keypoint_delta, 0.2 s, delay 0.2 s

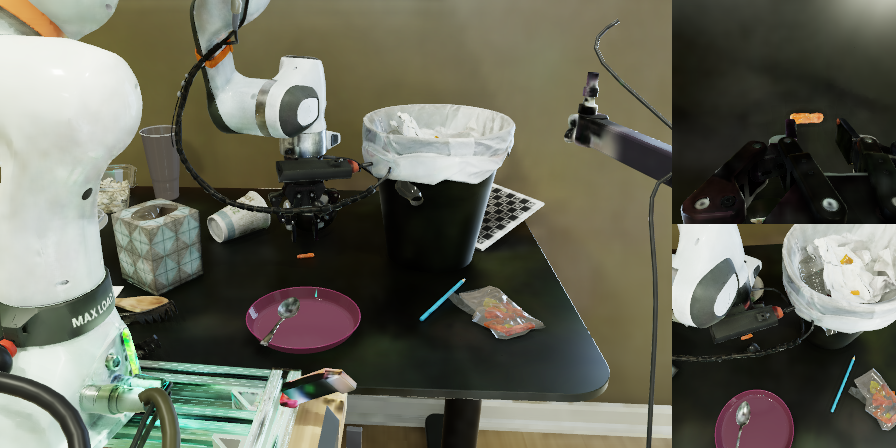R -62 510 1122, 0 100 -1, -98 0 -22, 38. Camera 562, 0 40 92, 100 0 0

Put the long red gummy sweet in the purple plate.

R501520504496501500505501502
